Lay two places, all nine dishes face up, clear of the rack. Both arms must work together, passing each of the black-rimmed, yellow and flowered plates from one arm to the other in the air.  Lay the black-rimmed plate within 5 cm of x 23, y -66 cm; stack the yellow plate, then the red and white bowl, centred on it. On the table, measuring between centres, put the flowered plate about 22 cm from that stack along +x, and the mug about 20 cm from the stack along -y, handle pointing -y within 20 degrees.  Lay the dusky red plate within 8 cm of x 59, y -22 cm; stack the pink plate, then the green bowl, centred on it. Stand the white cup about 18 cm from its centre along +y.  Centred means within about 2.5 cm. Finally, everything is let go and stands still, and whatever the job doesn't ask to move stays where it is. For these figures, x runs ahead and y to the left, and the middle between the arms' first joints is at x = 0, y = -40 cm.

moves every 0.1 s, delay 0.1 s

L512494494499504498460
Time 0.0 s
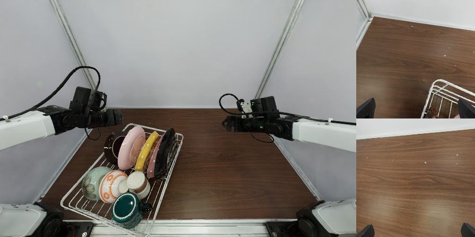C538 R564605374471562573596523518094 L423593371497563578599491511093

L525487487497507496460
L526485487498507496460
L532476483498509494469
L532473480498509493475
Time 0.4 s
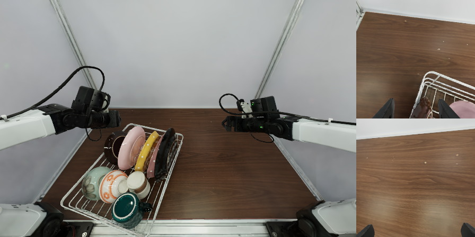C538 R564605374471562573596523518094 L430593368503566575599490505034

L535470475497511492489
L528472479499509493500
L527474476498509493500
L526476473497509493500
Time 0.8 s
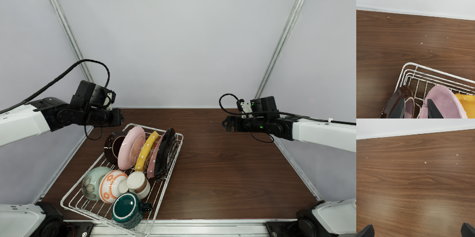C538 R564605374471562573596523518094 L438588362512568572599486496024

L532474468496511493500
L526476474497508493500
L525477472497508493500
L524480469496509493500
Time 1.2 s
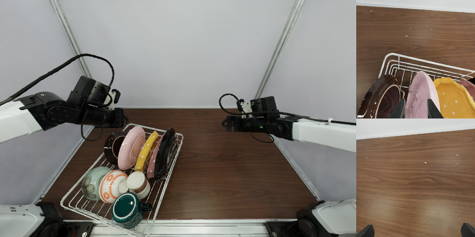C538 R564605374471562573596523518094 L447583354523570567597480487024

L529479464495511492500
L523479471496509492500
L525481471496509492500
L527486470495510492500
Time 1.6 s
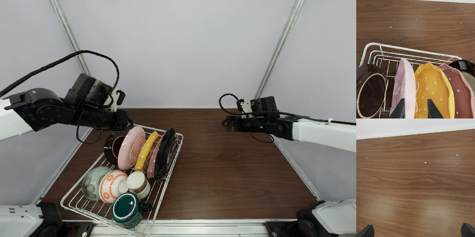C538 R564605374471562573596523518094 L455580346533573560594475479024

L533487464494512491500
L526487472496510492500
L527489474495509492500
L529492475495509491500
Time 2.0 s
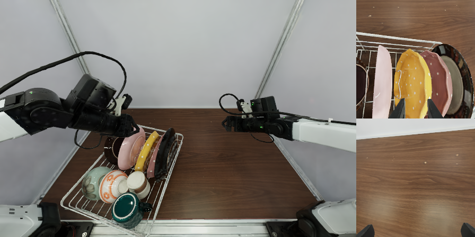C538 R564605374471562573596523518094 L463580337542574552590469470024

L533494473495510491500
L531495476495509491500
L527497481496507492500
L524499486497506493500
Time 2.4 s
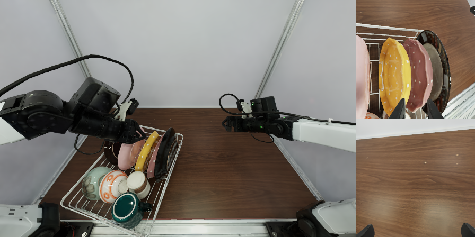C538 R564605374471562573596523518094 L470580329550575544586463464024

L522500488498505494500
L519501490498505495500
L517502492498504496500
L515502493498503496500
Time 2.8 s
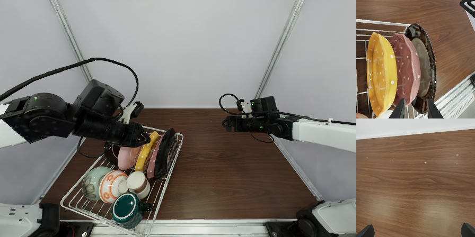C538 R564605374471562573596523518094 L475581326555574540583459461024

L514502493498503496500
L514502493499503496500
L514502493499503496500
L512501495499503497500
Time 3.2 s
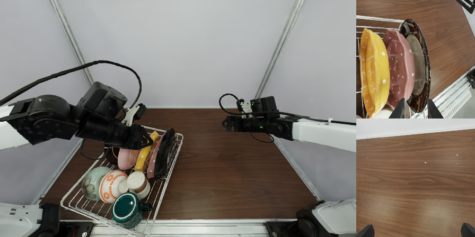C538 R564605374471562573596523518094 L477581324557574537581457460024

L510500497499502497500
L507499499500501497500
L507498499500501497500
L506497500
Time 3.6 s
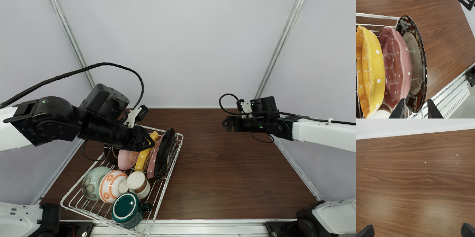C538 R564605374471562573596523518094 L478582323558574535581457460024

L506498499
L505498499
L504499500
L502500500
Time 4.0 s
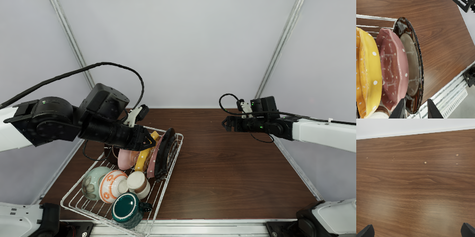C538 R564605374471562573596523518094 L480581323559572535579455459024

hold
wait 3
L504501499500499501500
L509502498500498501500
L514508501
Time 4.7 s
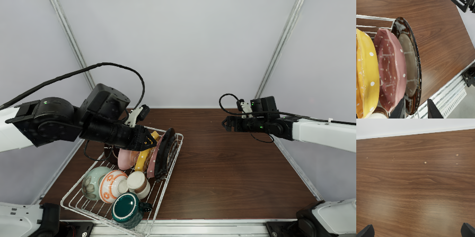C538 R564605374471562573596523518094 L481582323560573534579454459024

L516511508
L515511514502497499500
L515513515503497499500
L512512513503497499500
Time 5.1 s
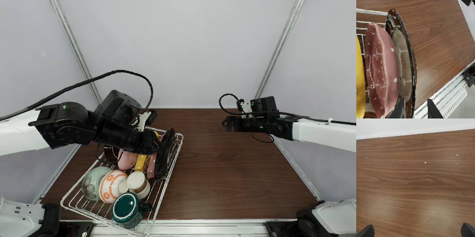C538 R564605374471562573596523518094 L486587323559574533579455460024

L511509512503498498500
L509505511503498498500
L509504510503498499500
L506502509502498499487
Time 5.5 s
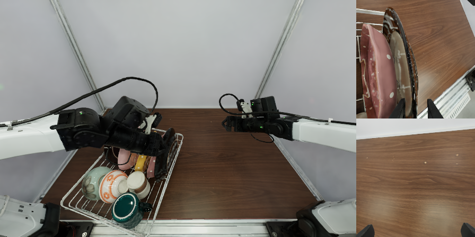C538 R564605374471562573596523518094 L489591325559573534579454460024

L503500507502498500487
L500498505502498499492
L500496504
L500496503
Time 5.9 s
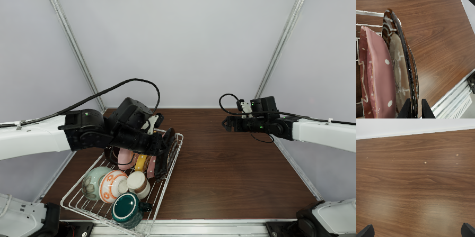C538 R564605374471562573596523518094 L490592326559573534580455460011

L500495503
L500496503502499499488
L500496503502499499488
L501495502501500499495
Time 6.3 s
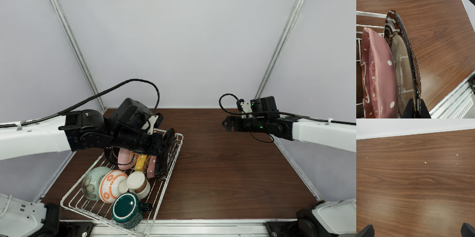C538 R564605374471562573596523518094 L490593327558573535580456460005

L501495501501500498495
L501495501501500498495
L500491501500500497495
L498487501499499495495
L495484502499499492495
L493481502498498489495
L493481501498498490495
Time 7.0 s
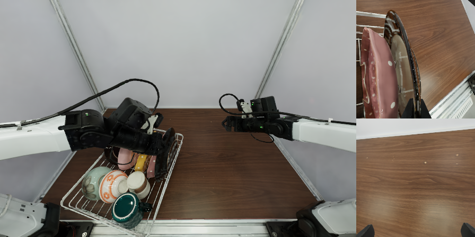C538 R564605374471562573596523518094 L489592327559573535580454461005

L496481500499499491495
L499482500501500494495
L500482500502500494495
L500482500503500495495
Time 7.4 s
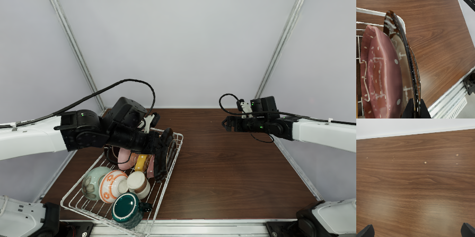C538 R564605374471562573596523518094 L488592327561572534579450464005

L500483500503500495495
L500483500503500495495
L501484501503500495495
L503486503503500496495
L503490504503500497495
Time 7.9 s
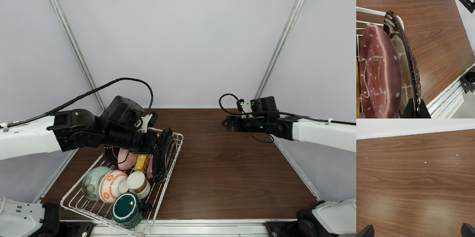C538 R564605374471562573596523518094 L487590326562571533578448464005

L504493505502500498495
L504493505502500498495
L504493504502500498495
L504494504502500498495
L504494504502500498495
L504494504502500498495
L504494503
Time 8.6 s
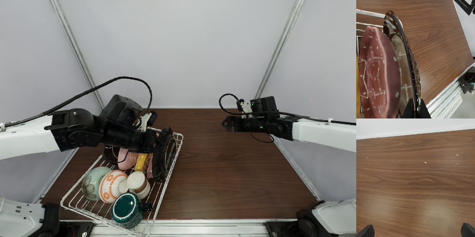C538 R564605374471562573596523518094 L487589327563570534577448464005

L503495502
L503497501
L502499500
hold
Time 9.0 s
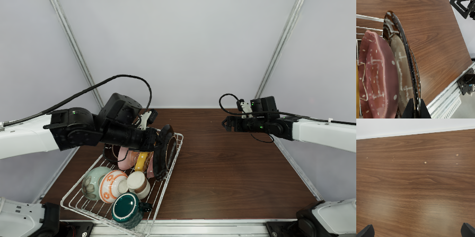C538 R564605374471562573596523518094 L487588327564569535577447463005

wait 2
L497497501499500496495
L493494502498499492495
L491491502497499490495
L488491500496500488495
L488493496496501490495
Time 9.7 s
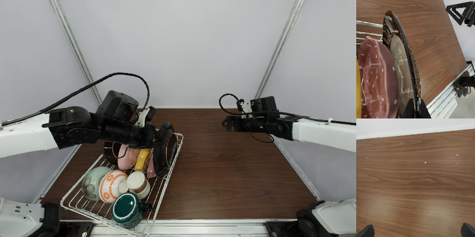C538 R564605374471562573596523518094 L487585329567565536574443464005

L490495495496501492495
L491494495496501493495
L490491495497501492495
L487490496497501489495
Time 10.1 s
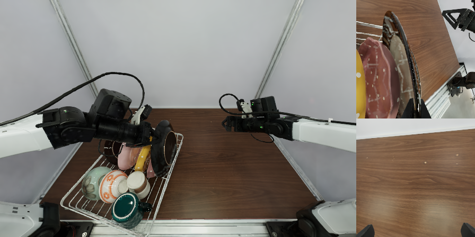C538 R564605374471562573596523518094 L485584330571562533570437466005

L484489496497501487495
L483489497497501486495
L484490498497501486495
L488490497498501489495
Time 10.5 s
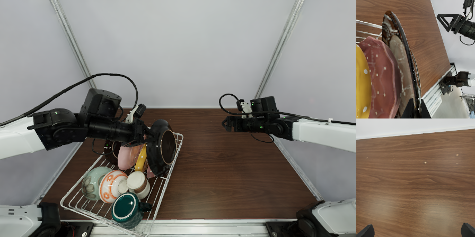C538 R564605374471562573596523518094 L481581331577555532563430468005

L492494496497501493495
L500494493498501499495
L506493491498501504495
L510486490499501507495
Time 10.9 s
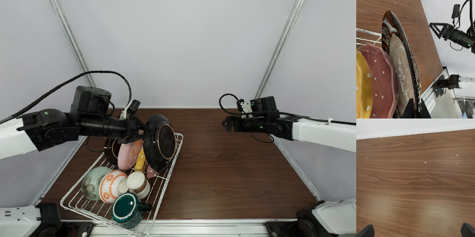C538 R564605374471562573596523518094 L479577332580550534559426468005

L511482491499501509495
L508482492499501509495
L502486493497500510496
L498485493496500509496
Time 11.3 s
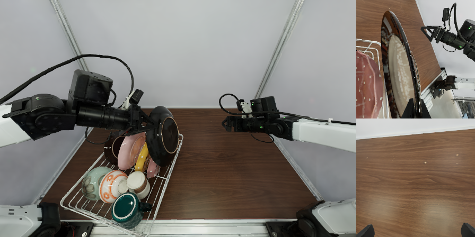C538 R564605374471562573596523518094 L483566331579550535561429465005

L496482493495501508496
L498485492495501506496
L500490491495502505496
L500502491495502505496
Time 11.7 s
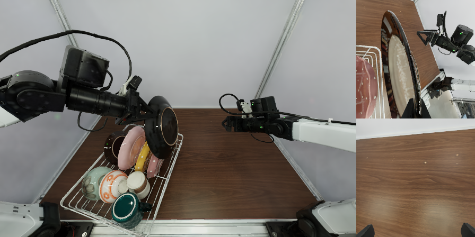C538 R564605374471562573596523518094 L484555331577552537563431465005

L500511491494502506496
L500516492495502506496
L500515492495501505496
L500511493496501504496
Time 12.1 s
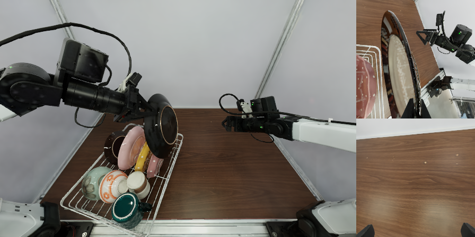C538 R564605374471562573596523518094 L483555331576554536565432466005

L501509493497502503496
L500508494497501502496
L500507496497501502496
L501505498
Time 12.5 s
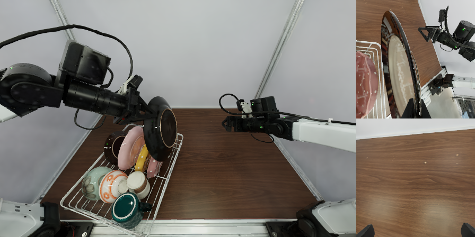C538 R564605374471562573596523518094 L483557330575556534566433466005

L501504499
L501502499
hold
L500498499
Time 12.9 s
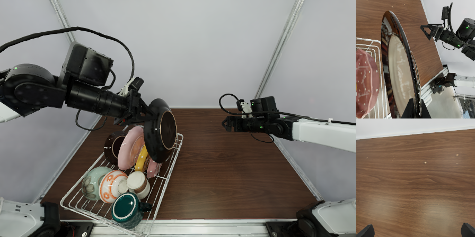C538 R564605374471562573596523518094 L484558329574558533567433467005

L500498499
L500498499
L500498499
hold
hold
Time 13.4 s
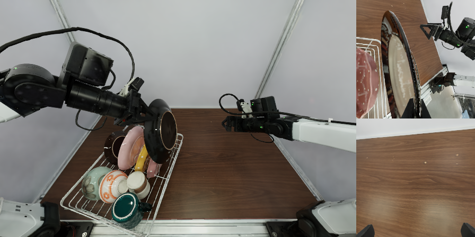C538 R564605374471562573596523518094 L484558329575558533567433468005

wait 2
R499492499497500502460 L513494506504501502496
R498485497495500503460 L526490512506501505496
R497483498495500504464 L526490513507501506496
R496478498495500505489 L532496517509501508496
